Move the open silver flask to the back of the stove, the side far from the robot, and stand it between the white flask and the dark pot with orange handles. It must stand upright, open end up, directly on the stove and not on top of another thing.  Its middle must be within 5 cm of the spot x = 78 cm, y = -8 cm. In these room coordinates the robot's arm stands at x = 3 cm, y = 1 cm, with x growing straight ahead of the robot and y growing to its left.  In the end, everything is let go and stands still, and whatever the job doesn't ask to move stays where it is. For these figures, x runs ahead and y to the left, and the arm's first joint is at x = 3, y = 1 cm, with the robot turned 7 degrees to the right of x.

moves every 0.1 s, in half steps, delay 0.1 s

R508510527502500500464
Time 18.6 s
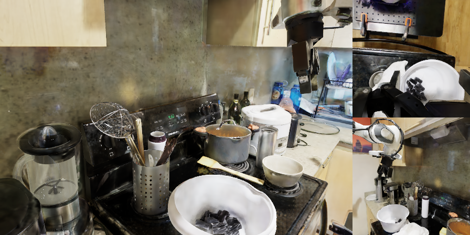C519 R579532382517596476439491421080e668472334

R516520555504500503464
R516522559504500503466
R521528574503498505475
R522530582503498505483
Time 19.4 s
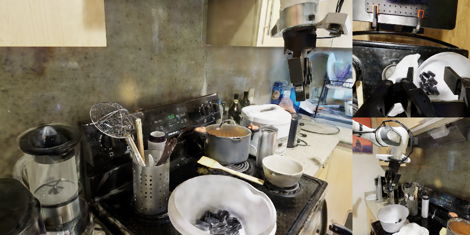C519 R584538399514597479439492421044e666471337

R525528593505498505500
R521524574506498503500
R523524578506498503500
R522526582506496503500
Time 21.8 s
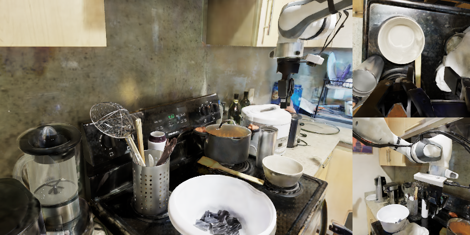C519 R603560461507599491441496419044e649471360

R518526600505498507500
R514520581503498505500
R516522585503498505500
R515524589505498505500
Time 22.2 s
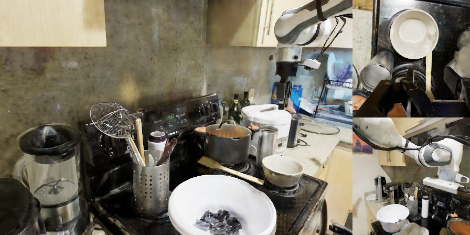C519 R606564471505600492442497419044e644473367

R518528600505498507500
R514522581505498505500
R516526583505498505500
R515530587505498505500
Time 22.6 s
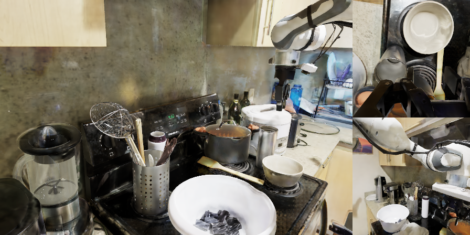C519 R609569483504600494442497419044e640476374

R516532593505498507500
R516526581505498505500
R515526575505498505500
R510522566505498505500
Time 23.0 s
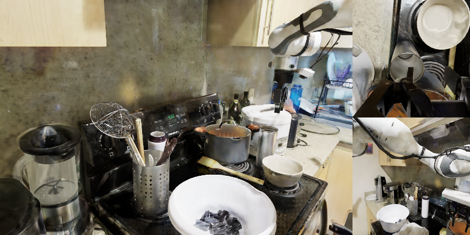C519 R611573491502600496442498419044e637479380

R507520560503498505500
R508516554
R507514550
R506510543504498503500
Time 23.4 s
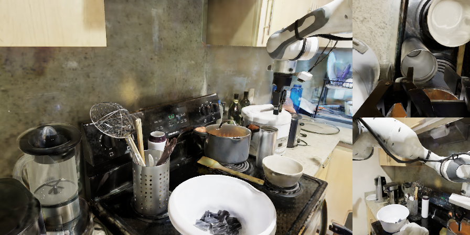C519 R613577497501600496442498418044e635482385

R504508539
R503506535505498505500
R503506535505498505500
R503506533503498505500
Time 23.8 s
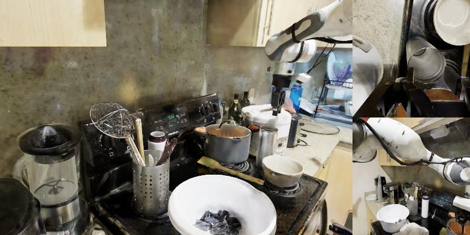C519 R614579500501600497442498418044e634484388

R504502529
R500500524
R499498520
R498496516
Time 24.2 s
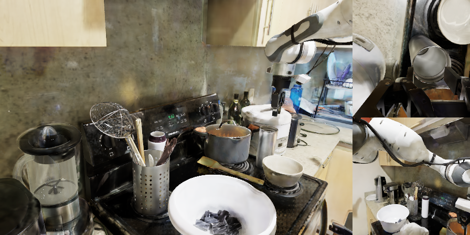C519 R614580502501600498442498418044e634485389

R498496516
R500496514
R500496512
R501498508
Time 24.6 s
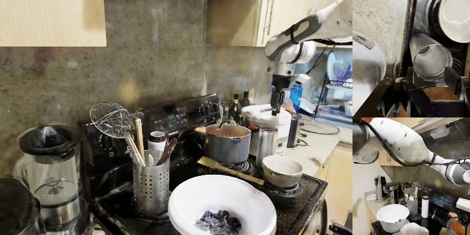C519 R614579504500600498443498418044e634485390

R499500504
hold
hold
hold
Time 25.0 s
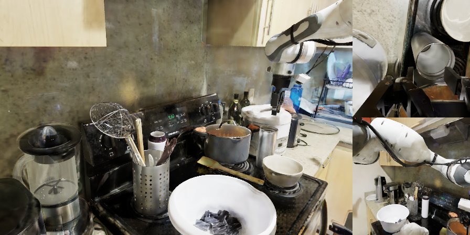C519 R614579505499600499443498418044e633486391

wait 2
R497522506
R496548514
R495576518
R497594522
R499586520
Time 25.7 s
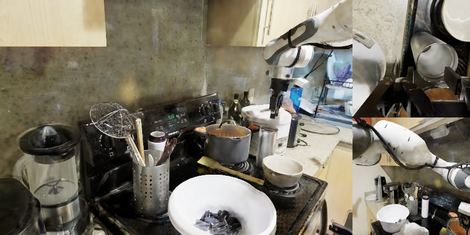C519 R613585505499600498443497418044e632488393

R500584514
R501580510
R499570506
R500562502
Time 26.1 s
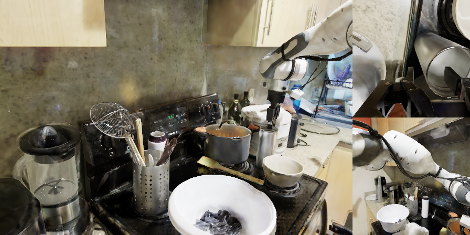C519 R613598507500600497443497418044e630492398

R502544500
R502530498
R503514496504500501460
R501506496504500501460
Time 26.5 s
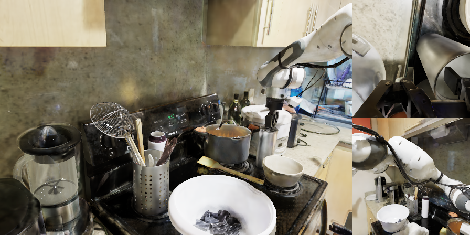C519 R613605508500600497443498418043e629495400

R501500494504500501460
R501500494502500500467
R501500494502500500475
R501500492502500500484
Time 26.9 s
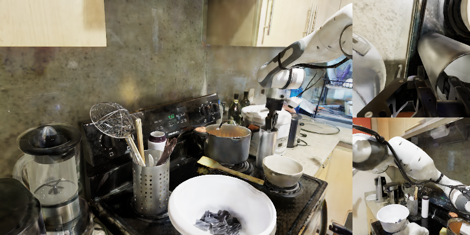C519 R613606508500600498443498418013e629495400

R501500492502500500492
R503500492502500500495
R503500494502500500495
R501500494500500500495
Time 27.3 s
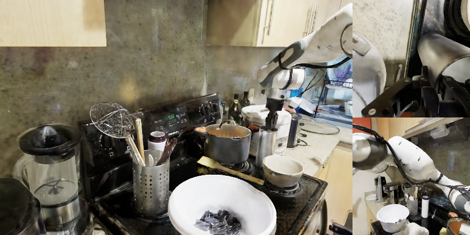C519 R613606508499600499443499418006e629495400

R501500496
R501500496
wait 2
R501484496
R501468496
R501436496
R500404498
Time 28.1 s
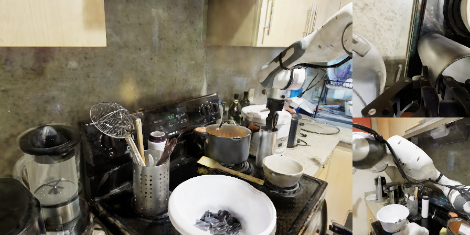C519 R613605508499600499443499418006e630494399

R500374498
R502356500
R504358503
R508366503
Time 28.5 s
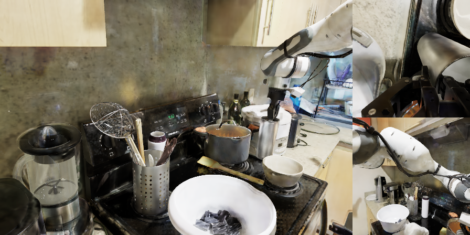C519 R612591507498600499444498417006e632490395

R509406505499504496495
R509444507499506494495
R509472507499506494495
R507486507497506493495
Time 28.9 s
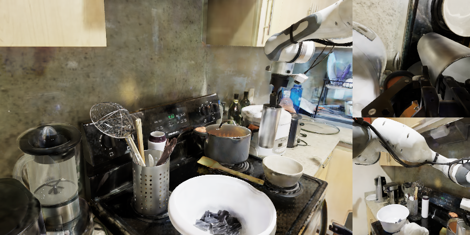C519 R612579507497600500445498417006e634486392

R507488507497504493495
R507486509499504494495
R504488511499504494495
R502490512
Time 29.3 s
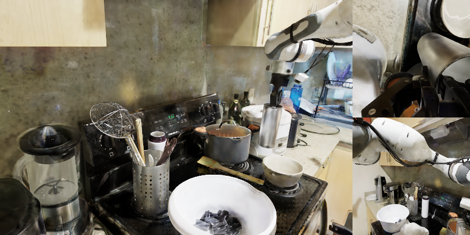C519 R613578506498600499444498417006e634486392

R501496510
R499502508
R499504504
hold
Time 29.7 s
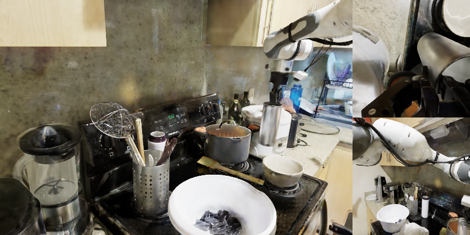C519 R613577508500600499443499418006e633487393

hold
R501498496
R501496496
R501496496
R501496496
R501496496
R501498496
R501498496
R491494468
R479492440
R479492436
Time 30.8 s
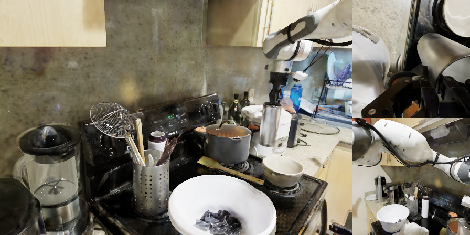C519 R613577507500600498443499418006e633487392

R469494423
R464496416
R457500411
R464502428506500503495
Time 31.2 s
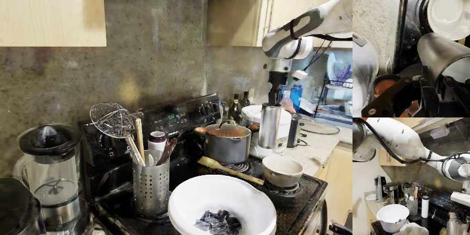C519 R608575497501600496443498418006e634483386

R456504431505500505495
R449504434505502505495
R438506430506502503495
R450506444506500503495
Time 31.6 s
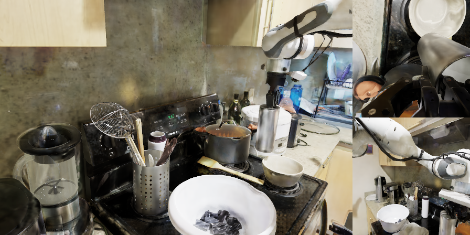C519 R600575486500600496443497418006e635478379

R441506449506500503495
R434506452506500503495
R424506452506502503495
R437506462506502503495
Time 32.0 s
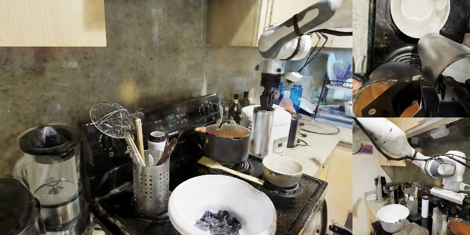C519 R591575479500600496443497418006e635477375

R432508470506502503495
R427508473506500503495
R417510474506500503495
R432510482
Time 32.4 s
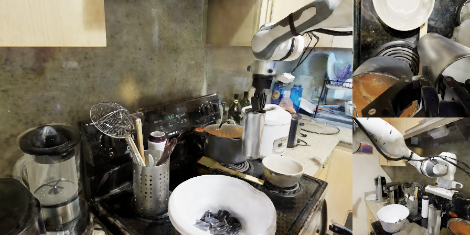C519 R582576474500600496443497418006e634476373

R425512489
R420516496
R407520500
R420518506
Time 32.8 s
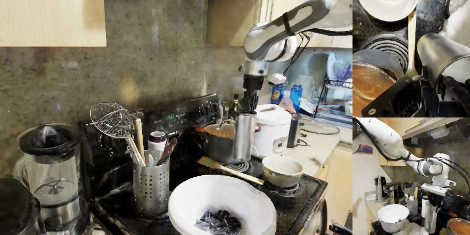C519 R572576470500600497444497417006e632477373

R413520513
R409522517
R396522519
R413520517
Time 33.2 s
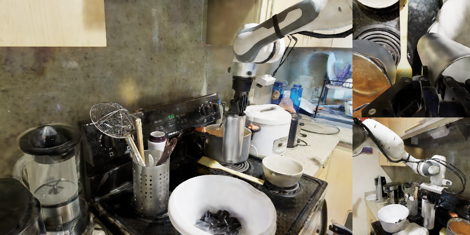C519 R561577469500600498444498417006e627479375

R408524519
R404526522
R396526523
R412524519
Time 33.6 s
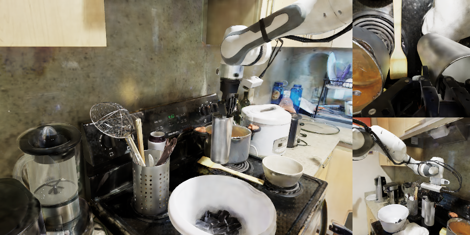C519 R550579470501600500444500417006e621483378

R410528519
R406530518
R396532521
R413528517
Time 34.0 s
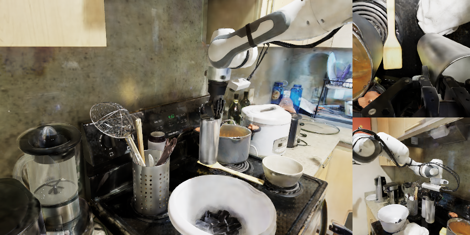C519 R539582472501600500444501417006e615488382

R412538521
R412546523
R403552526
R420546522
